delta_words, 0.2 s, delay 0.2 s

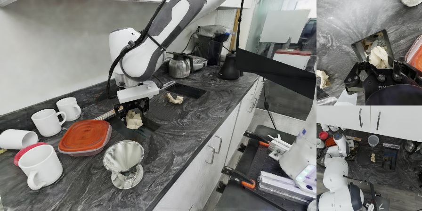R -115 371 523, 0 100 -1, -90 0 -43, 70. Camera 402, -2 50 87, 100 4 0

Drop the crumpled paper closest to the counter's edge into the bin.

R up 11 away 2 cw 1 open 18
